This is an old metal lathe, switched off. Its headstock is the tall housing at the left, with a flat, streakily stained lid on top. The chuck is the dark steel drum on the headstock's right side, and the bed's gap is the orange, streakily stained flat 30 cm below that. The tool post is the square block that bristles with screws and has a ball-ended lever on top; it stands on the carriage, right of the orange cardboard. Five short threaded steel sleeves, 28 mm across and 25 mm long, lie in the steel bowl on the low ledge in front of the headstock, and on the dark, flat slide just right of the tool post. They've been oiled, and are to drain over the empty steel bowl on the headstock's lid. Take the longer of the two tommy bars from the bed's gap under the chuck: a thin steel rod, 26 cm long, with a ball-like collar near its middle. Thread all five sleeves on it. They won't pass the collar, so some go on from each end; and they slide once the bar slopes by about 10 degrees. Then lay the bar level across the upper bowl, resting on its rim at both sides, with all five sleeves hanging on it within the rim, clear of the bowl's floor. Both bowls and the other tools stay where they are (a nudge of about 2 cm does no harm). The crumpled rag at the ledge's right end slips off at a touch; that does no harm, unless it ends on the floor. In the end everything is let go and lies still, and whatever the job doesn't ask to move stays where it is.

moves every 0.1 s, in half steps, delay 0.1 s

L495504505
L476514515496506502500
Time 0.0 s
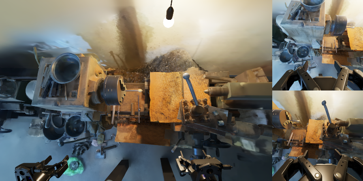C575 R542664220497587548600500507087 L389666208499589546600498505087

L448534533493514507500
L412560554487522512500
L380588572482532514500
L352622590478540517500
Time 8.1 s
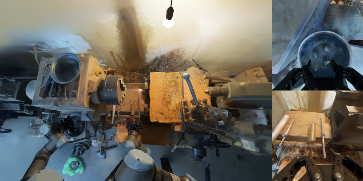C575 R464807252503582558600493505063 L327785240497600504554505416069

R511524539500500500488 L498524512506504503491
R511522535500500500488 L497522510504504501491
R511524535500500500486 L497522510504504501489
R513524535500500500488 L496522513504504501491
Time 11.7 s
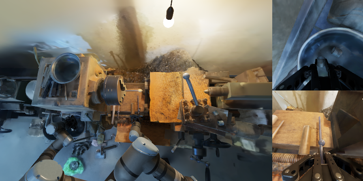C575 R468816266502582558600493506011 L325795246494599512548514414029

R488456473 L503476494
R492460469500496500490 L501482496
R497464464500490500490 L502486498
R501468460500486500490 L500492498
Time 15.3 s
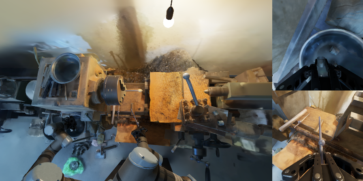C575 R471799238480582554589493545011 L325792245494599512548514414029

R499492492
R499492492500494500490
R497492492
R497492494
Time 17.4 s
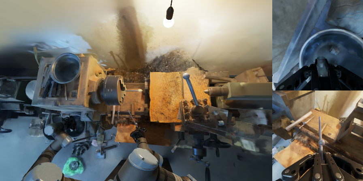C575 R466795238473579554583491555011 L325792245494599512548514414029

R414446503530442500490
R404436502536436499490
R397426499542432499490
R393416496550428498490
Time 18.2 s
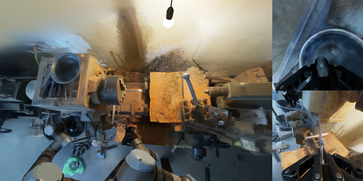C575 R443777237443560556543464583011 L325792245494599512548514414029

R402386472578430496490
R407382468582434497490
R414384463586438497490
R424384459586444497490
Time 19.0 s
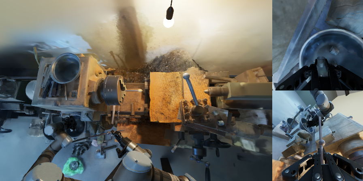C575 R423749229416525549504414551011 L325792245494599512548514414029

R464416458573472501490
R473428461565476502490
R478440467555480501490
R484454472544486500490
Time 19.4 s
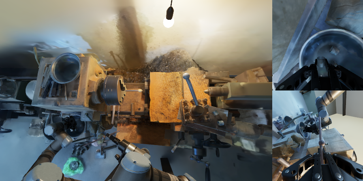C575 R419739225411510544500403524011 L325792245494599512548514414029

R489468479532490500490
R492480487520494501490
R495488491512496500490
R497496494506498501490
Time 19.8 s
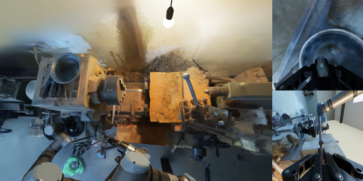C575 R417735222409505542500401511011 L325792245494599512548514414029

R498498496
hold
hold
L504492498
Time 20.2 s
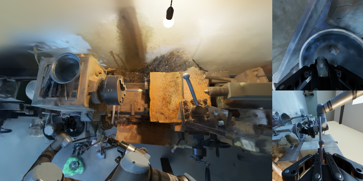C575 R417735222409504541500401510011 L325792245494599512548514414029

L511466489
L525428475496500499490
L544382454
L568342431492500497490
L591312406492500497490
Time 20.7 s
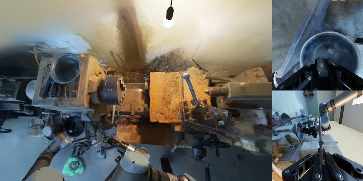C575 R417735222409504541500401510011 L329783241494599511548512413029

L614296382490500497490
L596342401492500497490
L610346387492498497490
L624354371490498497490
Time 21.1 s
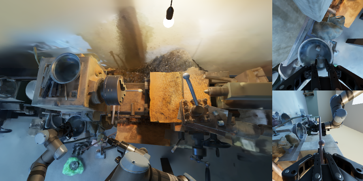C575 R417735222409504541500401510011 L341760229495600507548508413029

L642356352490498497490
L617390378492500497490
L623404373492500497490
L621422373492500497490
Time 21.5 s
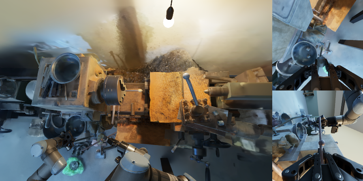C575 R417735222409504541500401510011 L356744214497600503549504413029

L619432374492500497490
L608446385492500497490
L585464410494500499490
L557478440
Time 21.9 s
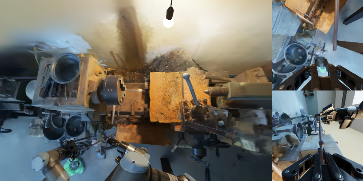C575 R417735222409504541500401510011 L369736199498600500549501413029

L534490465
L518494482
L509498491
L503500496
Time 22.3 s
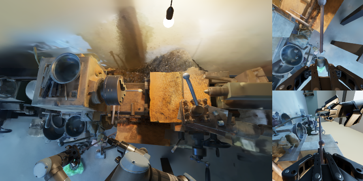C575 R417735222409504541500401510011 L373735195498600499549500413029

hold
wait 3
L503490506500502500490
L508482513500506502490
L510482515
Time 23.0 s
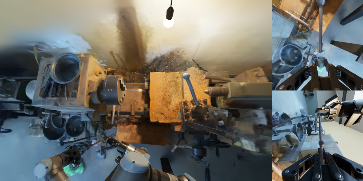C575 R417735222409504541500401510011 L374735195498600498549500413029

L510484515
L510490513
L511494511
L518496514
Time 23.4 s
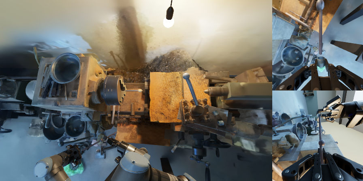C575 R417735222409504541500401510011 L375733197497600499547500412029

L526498517
L533500520
L539500521
L541502523
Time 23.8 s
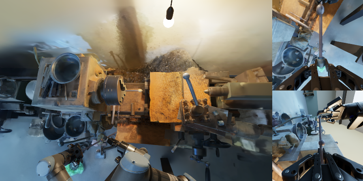C575 R417735222409504541500401510011 L378733198497600499547500412029

L542502525
L533500520
L533500520
L533500522
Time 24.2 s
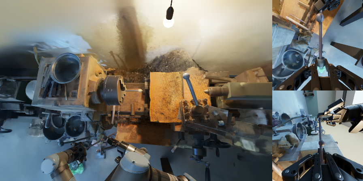C575 R417735222409504541500401510011 L383733201497600498547500412029

L537500523
L540500525
L542502525
L542502525
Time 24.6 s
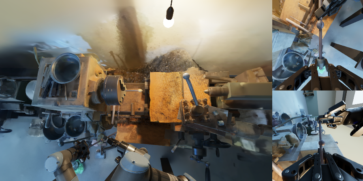C575 R417735222409504541500401510011 L388734203497600498547500412029

L533500520
L524502515
L518502512
L511504509
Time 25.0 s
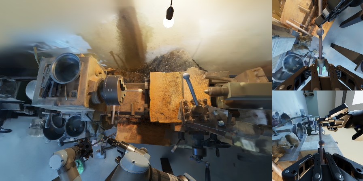C575 R417735222409504541500401510011 L392734205497600498547500412029

L509506509
L505504507500500500514
L503504506500500500514
L502502504500500500514
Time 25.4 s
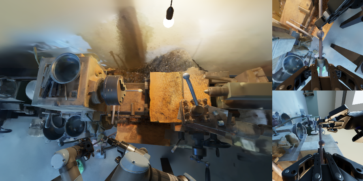C575 R417735222409504541500401510011 L393735206497600498547500412029

L500500502500500500514
L500500502500500500512
hold
hold
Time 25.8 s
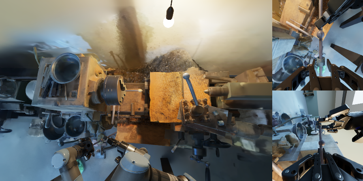C575 R417735222409504541500401510011 L393735206497600498547500412042

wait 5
L500488500
L500476500
L502464500
L502464500
L496462501
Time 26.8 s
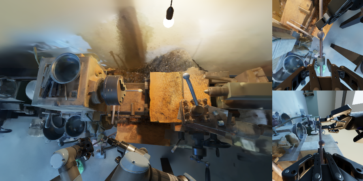C575 R417735222409504541500401510011 L393732206497600498547500412042

L490462503
L485460506
L479458507
L477458507
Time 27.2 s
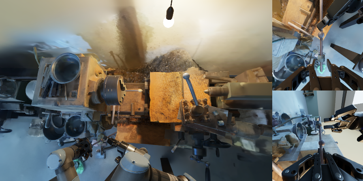C575 R417735222409504541500401510011 L392727207497600498547500412042

L482468504
L488478502
L492488501
L496494501
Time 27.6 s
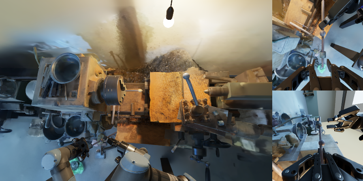C575 R417735222409504541500401510011 L390724208497600498547500412042

hold
hold
hold
hold
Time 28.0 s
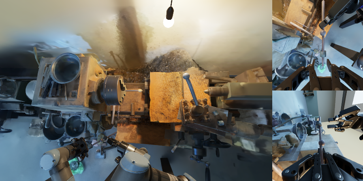C575 R417735222409504541500401510011 L389723208497600498547500412042

hold
L497506504
L480514517498508500500
L454528534496516501500
L420548555494528501500
L387570575494540501500
L356596589492550499500
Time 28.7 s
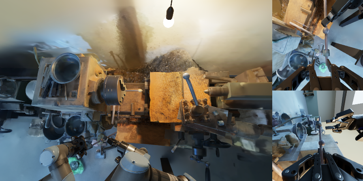C575 R417735222409504541500401510011 L383727212496600497540499408042

L333624596490558499500
L315650595488564498500
L352624572490550499500
L347642562490552497500
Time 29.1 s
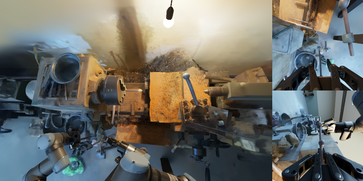C575 R417735222409504541500401510011 L363741224496600494517495402042

L343660553490554497500
L334684544489560495500
L369652531492548497500
L372660521491548495500
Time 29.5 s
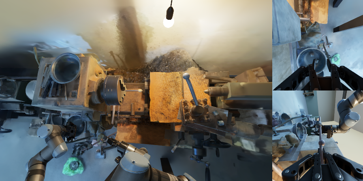C575 R417735222409504541500401510011 L345760230495599491494490401042

L382660511491544495500
L390662504491544495500
L403648498491538495500
L427618495494530497500
